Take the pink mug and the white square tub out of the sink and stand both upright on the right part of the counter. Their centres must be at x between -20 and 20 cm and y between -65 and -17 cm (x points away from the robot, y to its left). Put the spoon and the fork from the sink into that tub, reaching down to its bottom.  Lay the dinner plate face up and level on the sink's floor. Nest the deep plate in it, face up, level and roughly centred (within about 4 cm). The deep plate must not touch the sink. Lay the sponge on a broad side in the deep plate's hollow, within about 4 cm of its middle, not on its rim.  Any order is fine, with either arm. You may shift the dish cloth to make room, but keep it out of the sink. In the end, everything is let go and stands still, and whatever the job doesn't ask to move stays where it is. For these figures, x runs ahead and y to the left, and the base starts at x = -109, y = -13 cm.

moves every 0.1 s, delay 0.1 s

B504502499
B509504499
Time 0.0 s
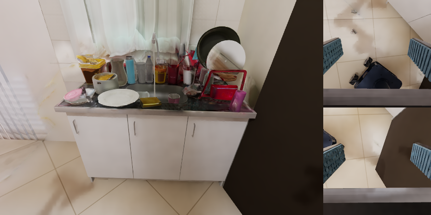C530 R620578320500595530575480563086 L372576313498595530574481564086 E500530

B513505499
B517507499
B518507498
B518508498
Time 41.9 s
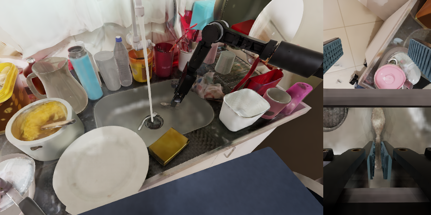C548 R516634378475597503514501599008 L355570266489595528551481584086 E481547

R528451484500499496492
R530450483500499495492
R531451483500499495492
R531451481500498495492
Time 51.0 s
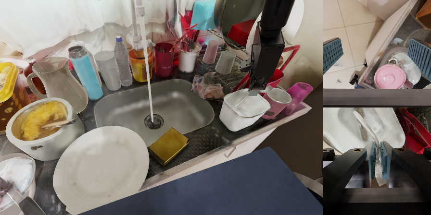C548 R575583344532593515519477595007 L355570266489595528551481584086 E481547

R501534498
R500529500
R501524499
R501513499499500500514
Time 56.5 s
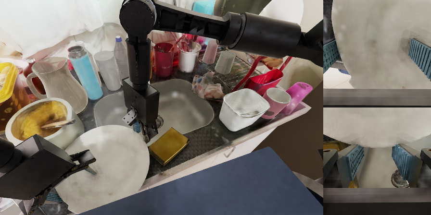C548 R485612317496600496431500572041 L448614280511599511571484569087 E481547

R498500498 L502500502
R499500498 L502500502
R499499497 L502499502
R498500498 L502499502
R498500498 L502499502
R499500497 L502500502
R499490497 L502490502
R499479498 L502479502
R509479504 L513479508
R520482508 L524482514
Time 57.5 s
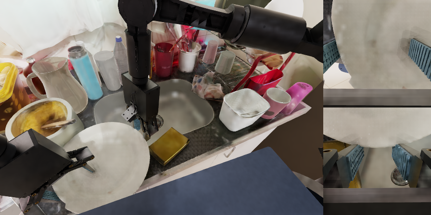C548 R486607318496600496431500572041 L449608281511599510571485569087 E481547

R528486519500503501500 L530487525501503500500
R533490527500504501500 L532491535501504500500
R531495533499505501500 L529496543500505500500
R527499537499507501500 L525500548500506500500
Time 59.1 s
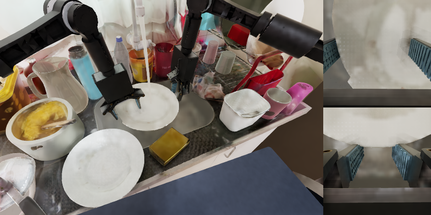C548 R517619372493600501454496588041 L470620347512599511587484547087 E481547

R502539491497499499500 L506538493
R502535491497499499500 L506534493498500499500
R500527494 L504526496
R498520497 L503520499
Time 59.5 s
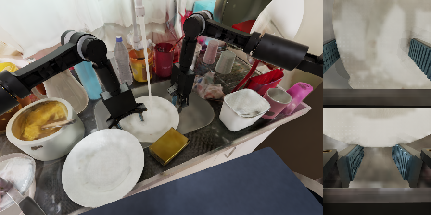C548 R518635369495600497453500588041 L472636344513599508586485549087 E481547

R498516497 L502516501
R498515498 L502514501
R501508500 L499508499
R504502501 L496502497
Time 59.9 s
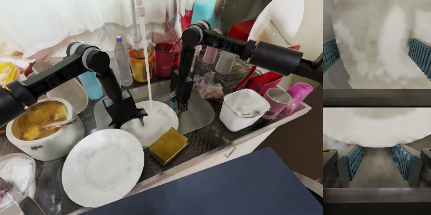C548 R518641369495600497453501588041 L472643343514599507586485549087 E481547

R507500503 L491498496
R510500505 L488497493
R506500503 L492498496
L497500500
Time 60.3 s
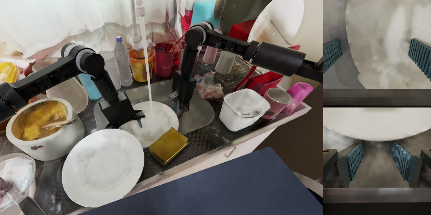C548 R520642369495600496452501588041 L470642341514599508586484548087 E481547

hold
hold
R500487500 L500487500
R500474500 L500474500
R497462487499498501500 L499458501500499499500
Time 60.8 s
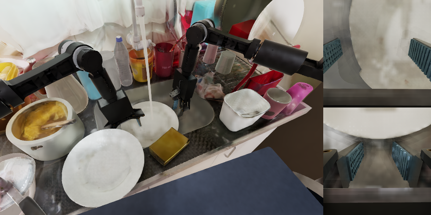C548 R520638370494600496452501588041 L469638341515599508586483548087 E481547

R493455473498497501500 L498446502
R492454464497496501505 L497441499498497499500
R491456458497495502505 L497440495497494499500
R489462452497495502528 L496451476498484501485
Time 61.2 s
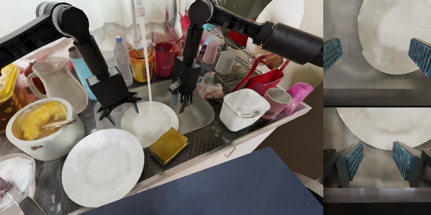C548 R517619357493599492447503585043 L468615341516599507584483552087 E481547

R489467449498494502526 L496462457497476502485
R488477445498493502532 L494476446497473503477
R486484442497493502518 L493485442497470503490
R486492444496493502511 L489490440497470503484
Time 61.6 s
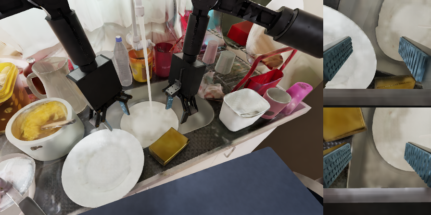C548 R513608337491599488441504581073 L467602325511599507562487577065 E481547

R487499447496492502500 L487493441497470503490
R491501460497493502500 L479495444497470501490
R494500474498495502500 L472497446497470500500
R497500488499497501500 L462500455497469499500
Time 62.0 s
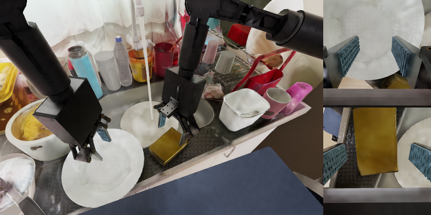C548 R509606314490598481432508573083 L462599299505600506519494598047 E481547

R499500497 L455504461497469498500
L453510475496471497500
L452516487495473496500
L464515494495481496500
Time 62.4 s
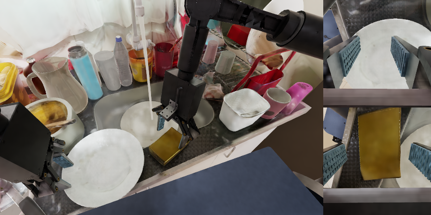C548 R508606312490597480431508572083 L444601282505600502473499596045 E481547

L476511497496488497500
L488505499498493499500
L497501500
hold
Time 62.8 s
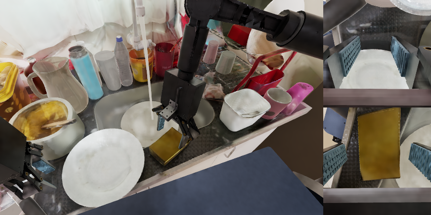C548 R508606311490597480431508572083 L432605281509600499452506588045 E481547

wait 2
R501508500500499500500
R501515500500497500500
R501515500
R500513500
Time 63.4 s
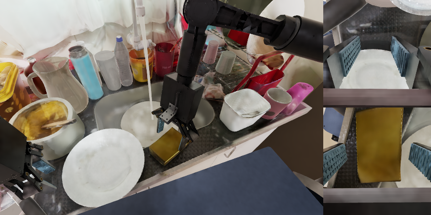C548 R508609312490597480429508570083 L432605281509600499452506588045 E481547

R500507500
R501502500
hold
hold
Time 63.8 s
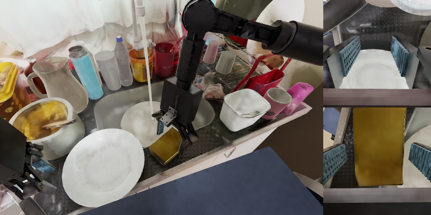C548 R508612312490597479429508570083 L432605281509600499452506588045 E481547

hold
R500505500
R499510500
R500511500500500500496
R500511500
R500506500500499500474
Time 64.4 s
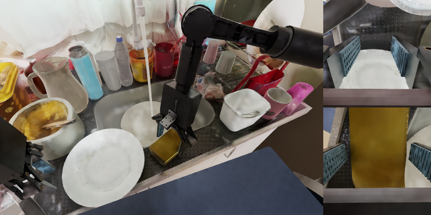C548 R508616312490597480429507570081 L432605281509600499452506588045 E481547

R500502500500499500476
R500500500499500500486
R500500500499500500493
R500500500500500500493
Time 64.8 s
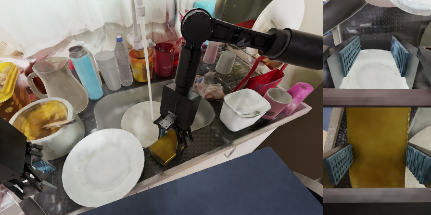C548 R508617312490597479428508569064 L432605281509600499452506588045 E481547

R500500500500500500493
R500488500
R500476500
R485468496500505503490
R470465491499509506490
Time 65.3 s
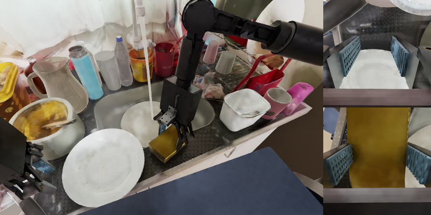C548 R507610312489597479429507570063 L432605281509600499452506588045 E481547

R456477486500508501504
R446490482501508496500
R443498478501507496490
R443502478501505498490
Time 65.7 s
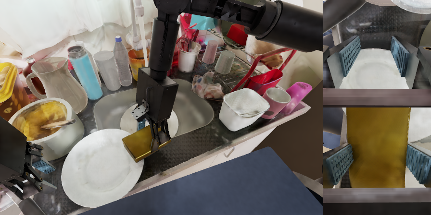C548 R490603305486597481441507580063 L434607280509600498453506588045 E481547

R445508479500506499504
R447513479500507499500
R462521484500505500500
R476526490500504500490
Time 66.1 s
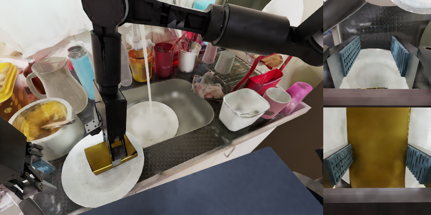C548 R465605297486597483448508585063 L432605281509600499452506588045 E481547

R489520496
R498514498499501500504
R500507500500500500517
R500502500500500500516
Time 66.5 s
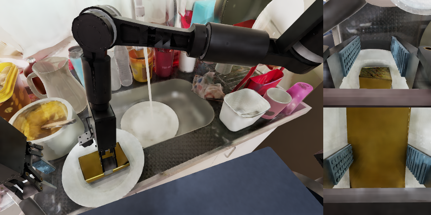C548 R460613295486597483451508587065 L432605281509600499452506588045 E481547

R500501500500500500513
hold
hold
hold
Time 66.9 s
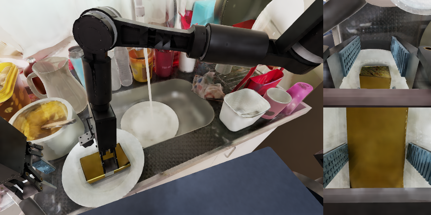C548 R460613295486597483451508587078 L432605281509600499452506588045 E481547

hold
R500487500
R500474500
R508469504
R516468508
R533482518504501498470
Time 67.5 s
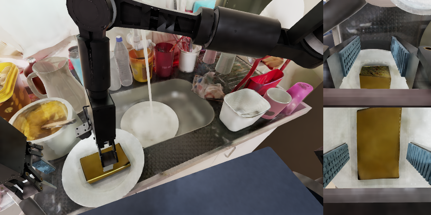C548 R461605296485597483451508587078 L432605281509600499452506588045 E481547

R548498525507502496470
R550507527507501496474
R547510527506501497494
R535511520504501497500
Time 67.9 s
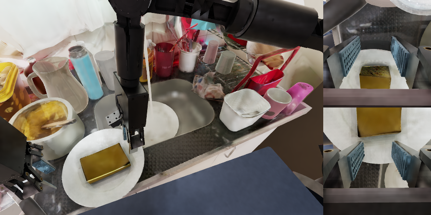C548 R481602306490599492452503588040 L432605281509600499452506588045 E481547

R522511512503501497500
R511506505
R503501502
hold
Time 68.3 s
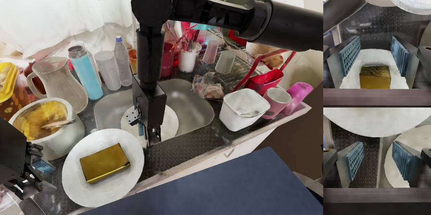C548 R489605310493600495453501588042 L432605281509600499452506588045 E481547

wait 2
R501507500 L499506499501501500500
R502513500 L499512498
R502514500 L499515498
R500514500 L500515500
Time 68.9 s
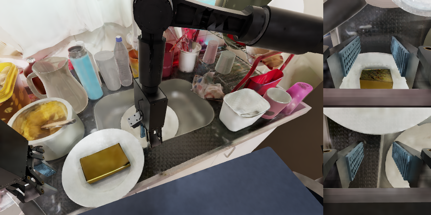C548 R490609311494600496453501588042 L432608280509600499453505588045 E481547

R499511499 L501511500
R499508499 L501508500
R495505497 L505504503
R491502496 L509501505
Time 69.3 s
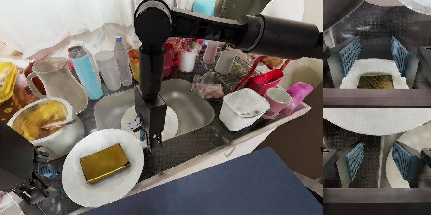C548 R490613310494600496453501588042 L432613280509600499453505588045 E481547

R491500495 L509500504
R492500496 L508500504
R496500498 L504500502
hold
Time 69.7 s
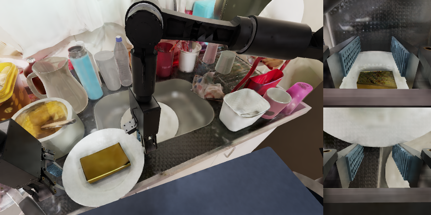C548 R487613309494600496454501589042 L435613281508600499453505588045 E481547

hold
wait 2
R497500498 L503501502
R496501497 L504501503
R497491498 L503491502
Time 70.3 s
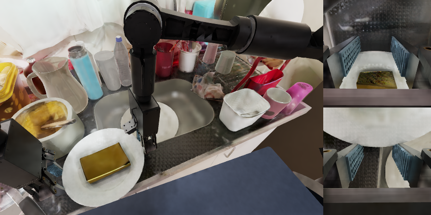C548 R487613310495600497454501589042 L435613281507600498453505588045 E481547

R498481499 L503481501
R506482504500498501500 L513481504501498499500
R514485510500496501500 L523485507501496499500
R523490520500494501500 L533490513500494500500
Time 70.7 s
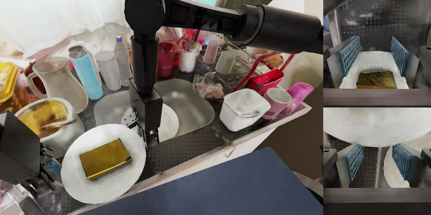C548 R489607311495600497452500587042 L438607282507600498451505587045 E481547

R528495528500493501500 L541494518500493500500
R530497533499492501500 L544497521501492500500
R530498535499492501500 L544498524501492500500
R525502539499493501500 L539501529500493500500
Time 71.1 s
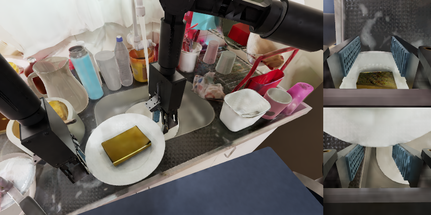C548 R502605325494600497441499581042 L454604289507600499441505581045 E481547

R520506542499494501500 L533505534500494500500
R512510544499495501500 L524510538500495499500
R505512545499496500500 L516513541500496499500
R500516543499497500500 L509515542500497499500
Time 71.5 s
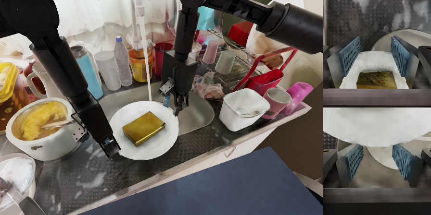C548 R510608345494600496434499575042 L465607305507600499434505575045 E481547

R496518541 L504517541500498499500
R496520538499499500500 L503520539500498499500
R497522535499498499500 L504523537
R500526528 L505527531501499500500
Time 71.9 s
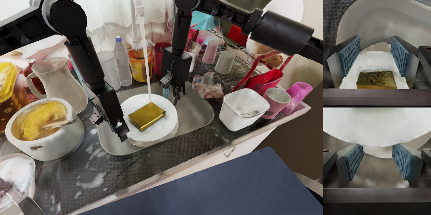C548 R512617362495600495432500574042 L469616321507600499432506573045 E481547

R501530522 L507531525
R501528515 L507530518
R501526508500500501500 L506527512501499499500
R500522503 L504522507
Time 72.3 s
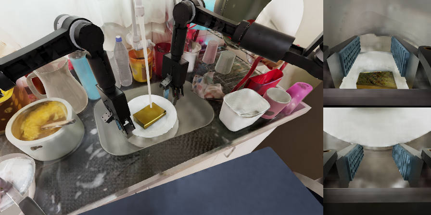C548 R513629372496600495432500573042 L470628331507600500431505573045 E481547

R499517499 L502517503
R498514498 L502514502
R498513498 L502513502
R500508500 L499507499
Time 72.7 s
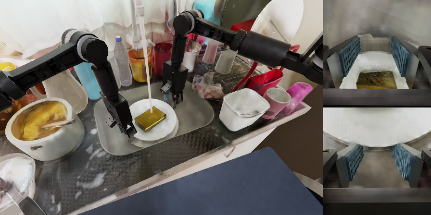C548 R514636373495600496432500573042 L471636332507600500431505573045 E481547

R503502502 L496502496
R505500504 L494500495
R507500507 L492500494
R505500505 L495500496
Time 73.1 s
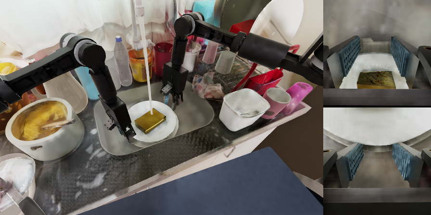C548 R514637373495600495431500572042 L470637331508600501431505573045 E481547

R502500501
hold
hold
hold
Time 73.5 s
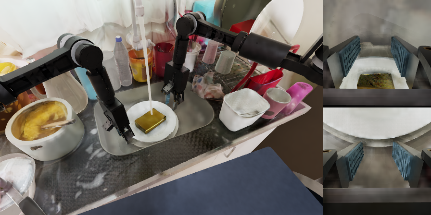C548 R515637374494600495431500573042 L469637330508600501431505572045 E481547

R499487500 L500487500
R500474500 L500474500
R501457497500500500516 L501457497500500500514
R502444494500500500516 L503445494500500500514
R503442493501500500530 L504444492500500500529
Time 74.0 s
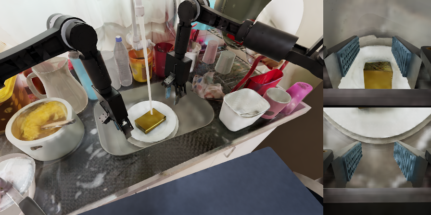C548 R516624373494600494431500573051 L469623329509600501431505572051 E481547

R503445492501500500521 L504446491500500500522
R503459493500500500522 L503459493500500500523
R502471496500500500512 L502472496501500500512
R500486498500500500507 L501487498501501500508
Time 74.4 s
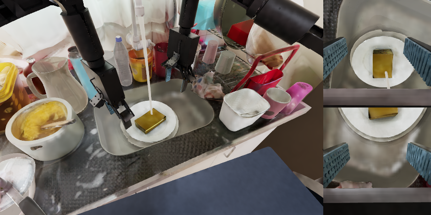C548 R517603370495600495431500573079 L471603326509600502431505572079 E481547

R499497499 L500497500
hold
hold
hold
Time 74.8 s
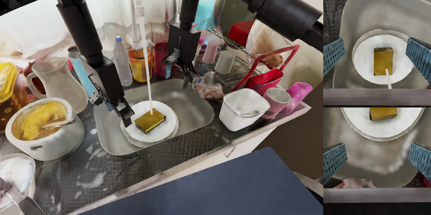C548 R517601370495600495432500573082 L471600326509600502431504573082 E481547

hold
hold
hold
hold
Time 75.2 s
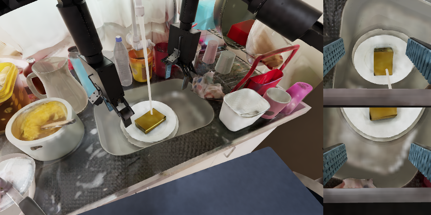C548 R517601370495600495432500573082 L471600326509600502431504573082 E481547

hold
hold
hold
hold
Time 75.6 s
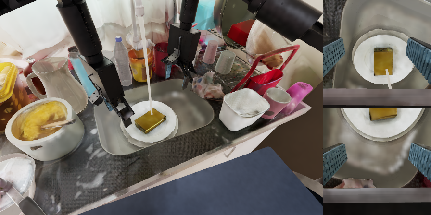C548 R517601370495600495432500573082 L471600326509600502431504573082 E481547

hold
hold
hold
hold
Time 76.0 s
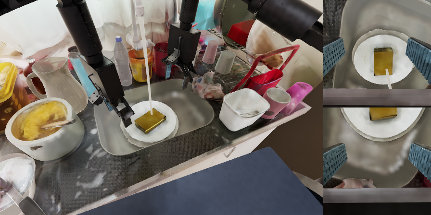C548 R517601370495600495432500573082 L471600326509600502431504573082 E481547

done
